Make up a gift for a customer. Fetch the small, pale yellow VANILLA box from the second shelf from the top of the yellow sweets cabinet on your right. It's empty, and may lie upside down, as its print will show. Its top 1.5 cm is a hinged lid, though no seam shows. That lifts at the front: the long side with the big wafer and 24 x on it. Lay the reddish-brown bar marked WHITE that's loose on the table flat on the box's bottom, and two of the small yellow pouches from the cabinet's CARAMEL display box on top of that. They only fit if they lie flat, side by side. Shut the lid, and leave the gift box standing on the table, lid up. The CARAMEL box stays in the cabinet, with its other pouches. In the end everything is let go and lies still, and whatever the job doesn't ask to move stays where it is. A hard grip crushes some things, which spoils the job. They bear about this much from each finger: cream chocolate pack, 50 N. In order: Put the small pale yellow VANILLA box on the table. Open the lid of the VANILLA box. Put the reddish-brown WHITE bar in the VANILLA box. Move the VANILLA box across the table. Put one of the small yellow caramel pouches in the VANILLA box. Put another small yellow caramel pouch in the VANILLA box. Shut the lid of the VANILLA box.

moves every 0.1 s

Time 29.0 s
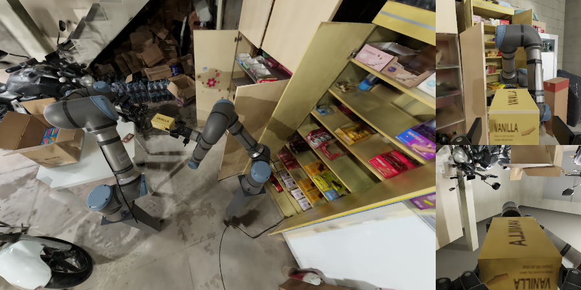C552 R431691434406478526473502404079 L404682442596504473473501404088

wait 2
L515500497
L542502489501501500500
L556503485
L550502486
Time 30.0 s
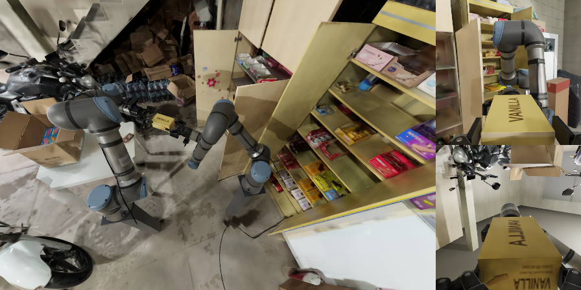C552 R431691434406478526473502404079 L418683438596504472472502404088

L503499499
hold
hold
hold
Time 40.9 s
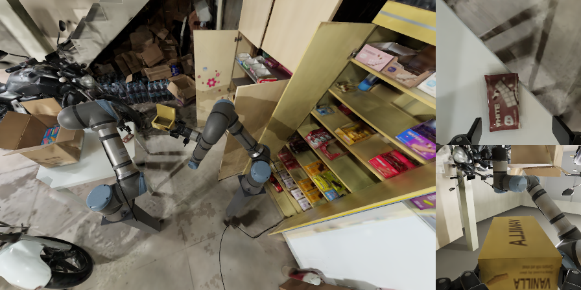C552 R431691434406478526473502404079 L314780480504600498592496461088

L483507501502498506500
L490506500501499503500
L495505499
L498505498
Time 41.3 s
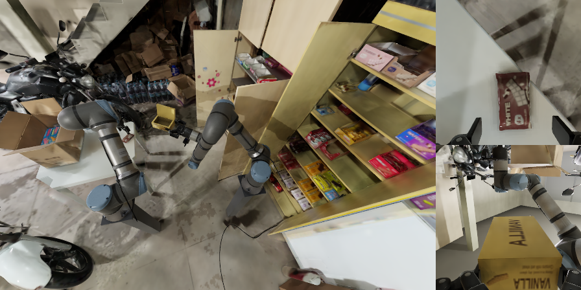C552 R431691434406478526473502404079 L311780481500600500593500462088

L499504498
L499504497
L500504498
L500503498
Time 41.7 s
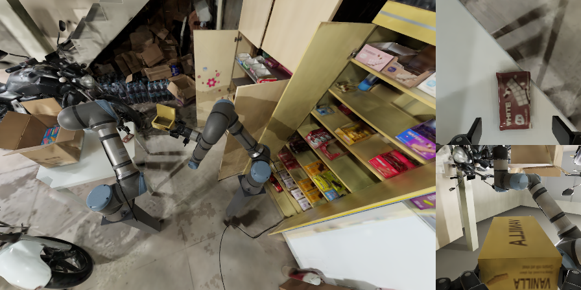C552 R431691434406478526473502404079 L311781480500600500593500462088

L500502499
hold
hold
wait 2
L502516508500499500500
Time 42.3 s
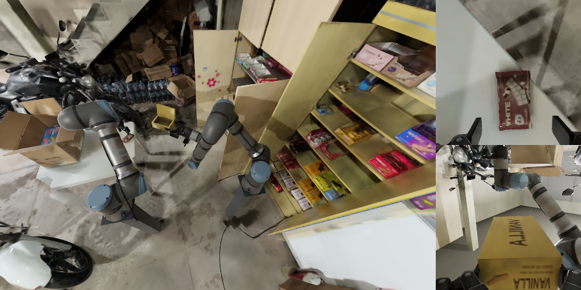C552 R431691434406478526473502404079 L311782480500600500593500462088

L508548520500497500500
L511565526500496500500
L511557524500497500500
L508542517
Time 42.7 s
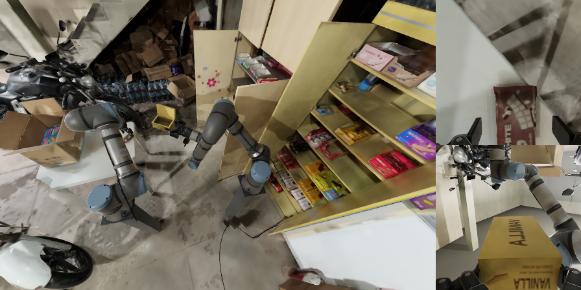C552 R431691434406478526473502404079 L313793485500600499594499465088

L505524510
L503512505
L502505503
L501502502
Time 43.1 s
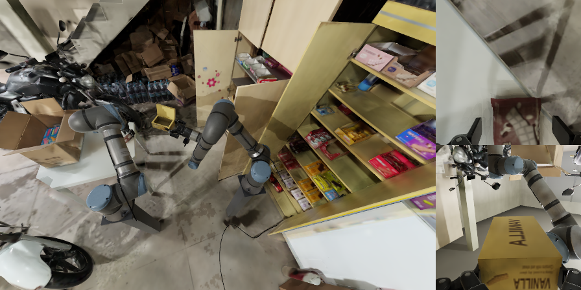C552 R431691434406478526473502404079 L313798486500600499594499465088

hold
hold
hold
hold
L500499500500500500460
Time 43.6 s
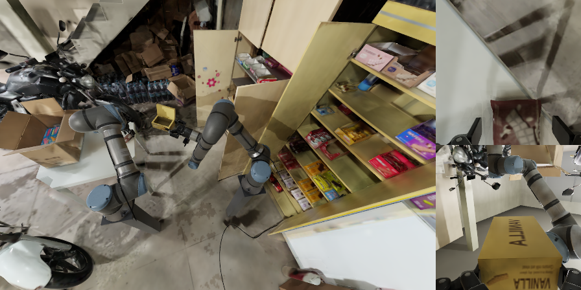C552 R431691434406478526473502404079 L314798486500600499594500465088

L500500500500500500460
L500499500500500500460
hold
L500499500500500500465
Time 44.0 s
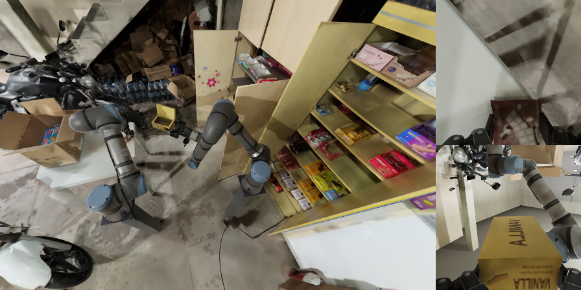C552 R431691434406478526473502404079 L314798486500600499594500465055

L500499500500500500481
L500499500500500500488
L500499500500500500488
L500486500500500500488
L500462500
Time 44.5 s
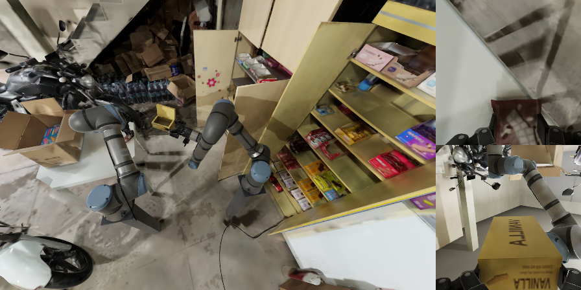C552 R431691434406478526473502404079 L314797487500600499594499465051

L500451500
L500457499
L500469499
L500482499
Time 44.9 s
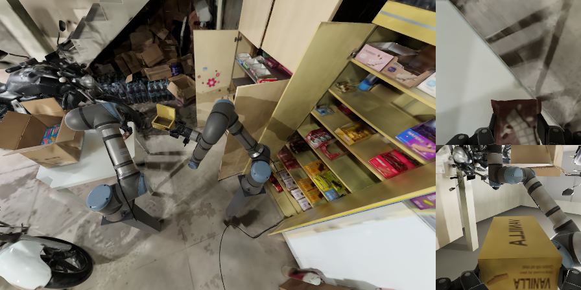C552 R431691434406478526473502404079 L314787486500600500594500465051

L500491500
L500496500
hold
hold
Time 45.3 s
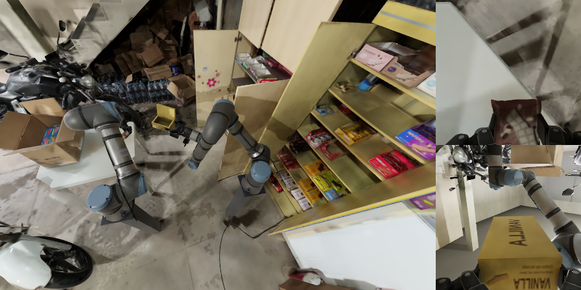C552 R431691434406478526473502404079 L314785486500600499594500465051

hold
hold
hold
hold
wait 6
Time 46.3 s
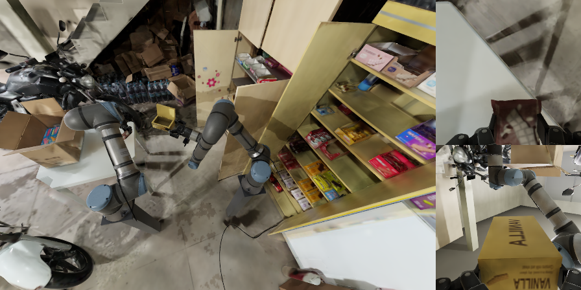C552 R431691434406478526473502404079 L314786486500600500594500465051

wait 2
L502494500501501500490
L511478501501505500490
L524454502502510501490
L542424502503518501490
L561397498503525501490
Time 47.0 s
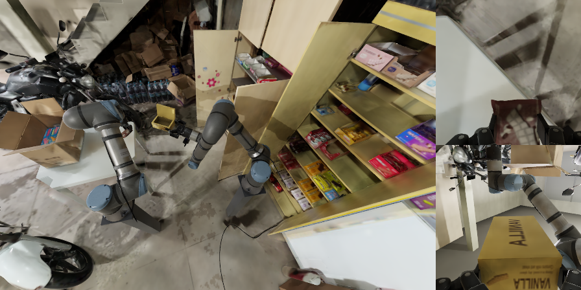C552 R431691434406478526473502404079 L318777487500600501591500458051

L553412497503521500490
L566395489503526501490
L580381478504531501490
L567402479503526501490
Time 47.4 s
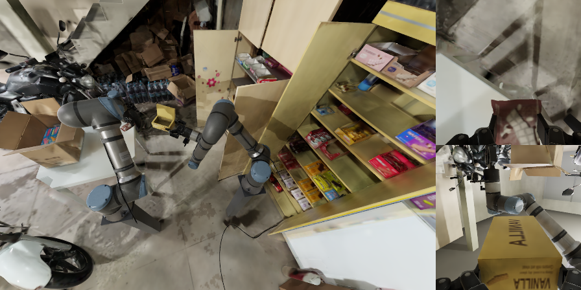C552 R431691434406478526473502404079 L334752485500600503580502440051

L581387467504531501490
L561417472503523501490
L576402458504529501490
L558426465503522501490
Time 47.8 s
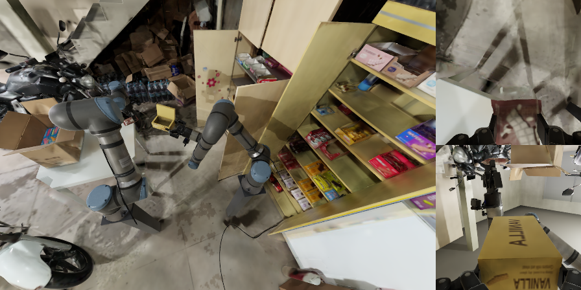C552 R431691434406478526473502404079 L351729478500600506564505424051

L574411448503529501490
L586402431504534501490
L571420440503529501490
L579416425504532501490
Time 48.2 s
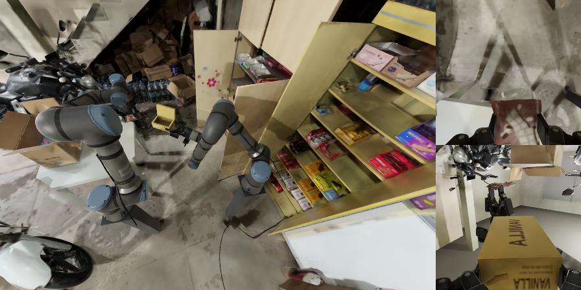C552 R431691434406478526473502404079 L368708465501600509544508410051

L557440443503524501490
L563438430504527502490
L566438420504530502490
L567439411505532502490
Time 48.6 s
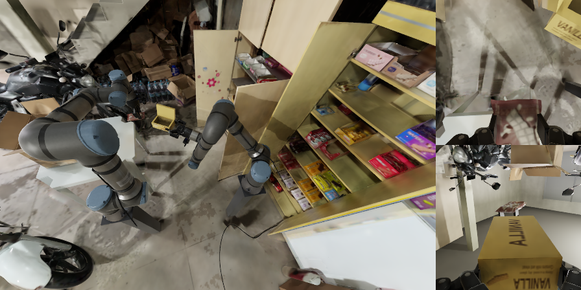C552 R431691434406478526473502404079 L384692449502599512522511403051

L553454427504525501490
L546461430503523501490
L537471440503519501490
L529478452502515501490
